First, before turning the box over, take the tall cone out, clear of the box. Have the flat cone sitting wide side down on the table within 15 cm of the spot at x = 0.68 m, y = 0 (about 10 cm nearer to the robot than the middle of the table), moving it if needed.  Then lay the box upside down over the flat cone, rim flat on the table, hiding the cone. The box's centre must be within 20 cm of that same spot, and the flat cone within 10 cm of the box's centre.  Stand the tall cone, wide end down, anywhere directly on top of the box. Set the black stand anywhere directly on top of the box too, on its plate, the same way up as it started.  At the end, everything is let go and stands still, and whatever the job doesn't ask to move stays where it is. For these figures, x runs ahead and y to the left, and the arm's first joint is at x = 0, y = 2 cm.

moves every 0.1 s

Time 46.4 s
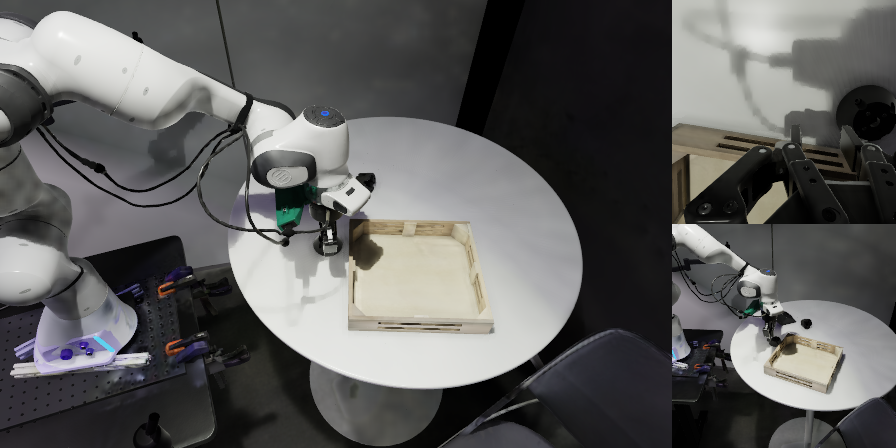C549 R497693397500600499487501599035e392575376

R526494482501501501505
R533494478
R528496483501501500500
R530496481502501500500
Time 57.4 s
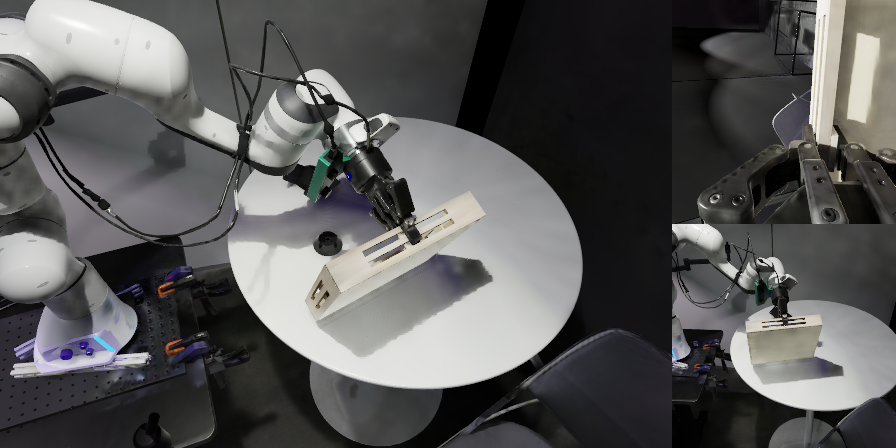C549 R534639359552535422482594530015e392576379

R479492533481489489490
R476495534481490488490
R475498533483491489490
R478500525487493492490
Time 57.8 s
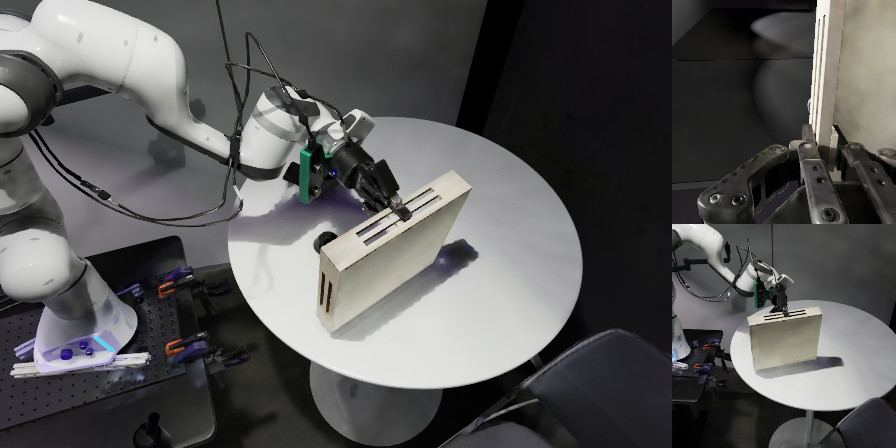C549 R531636369562513422494599511015e390575381

R481507518491494496490
R484511511493496498490
R487514507494497499490
R488515506495497499490
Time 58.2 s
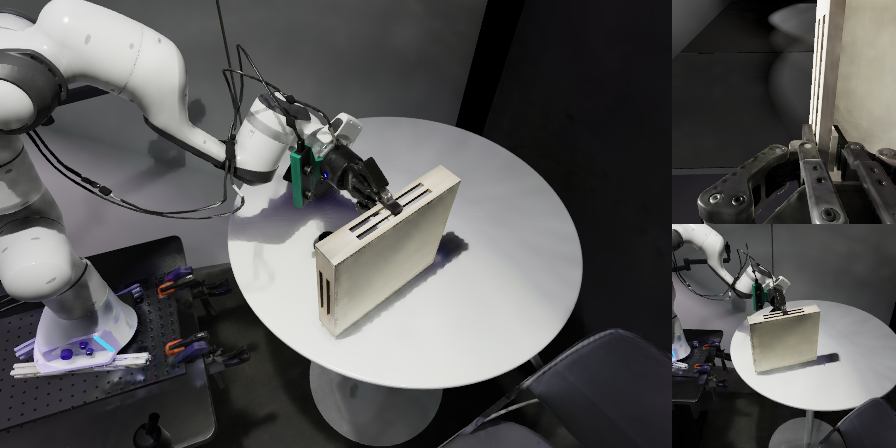C549 R529638373564506424498600506015e390575382

R490514506495497500490
R491514505496498501490
R492513503497498502490
R493513503497498502490
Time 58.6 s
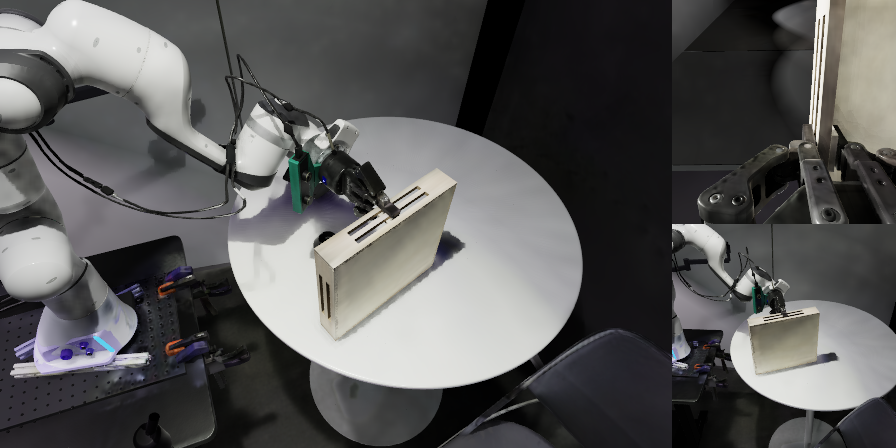C549 R528641374565503424500600504015e391576383

R493513502497498502490
R493511502497498502490
R492508502497499502490
R492507501498499502490
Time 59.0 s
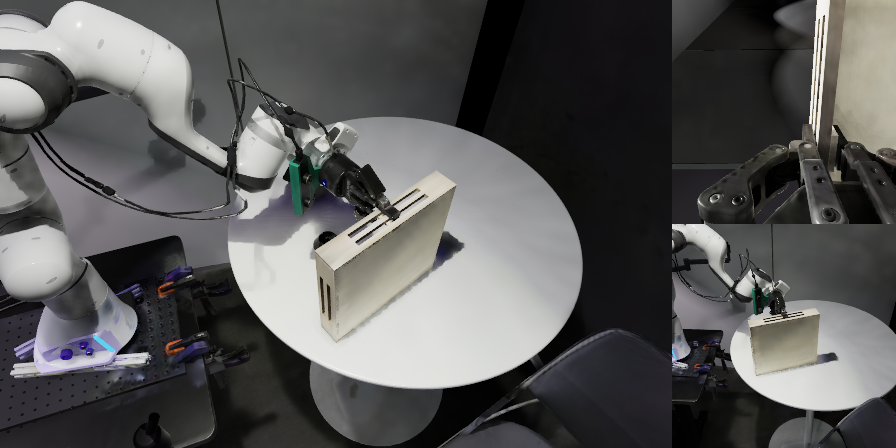C549 R528642374565503424500600503015e392576384

R492507501498499502490
R492507502498499502490
R492507502498499502490
R493506501498499502490
R494505500
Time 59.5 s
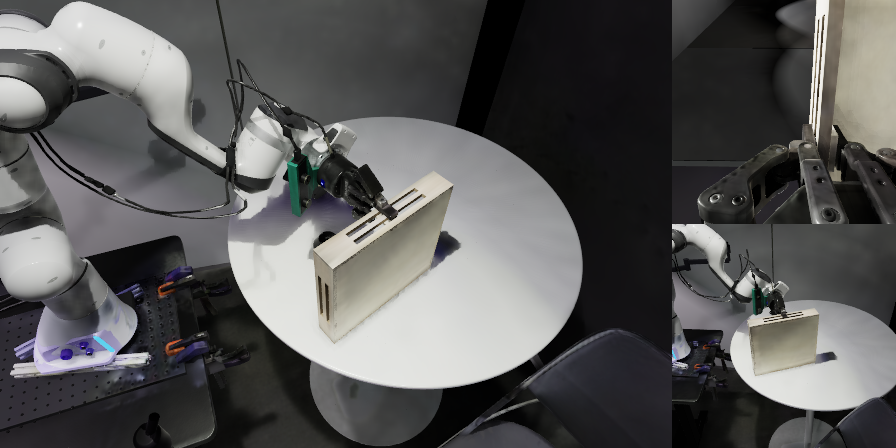C549 R527643375566501425500600502015e392576384

R495504498
R496503497
R497503497
R497503497
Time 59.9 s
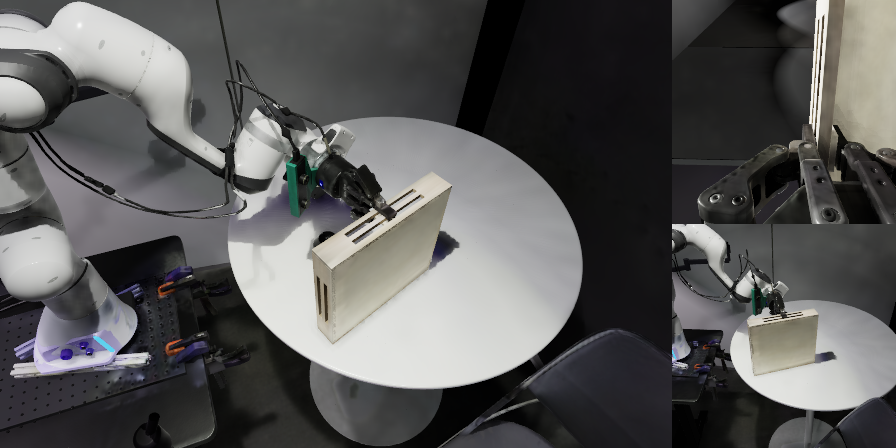C549 R527643375566501425500600501015e391576384

R498503498
R498503499
R499503499
R500503500
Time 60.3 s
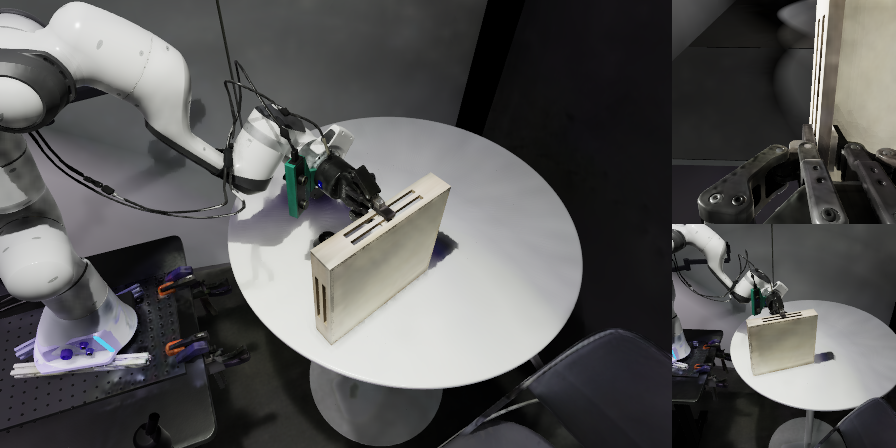C549 R526643374566501425499600501015e391576384

R500503500
R500503500
R500503500
R500503500501500501528
R500503500501500501528
R500503500501500501527
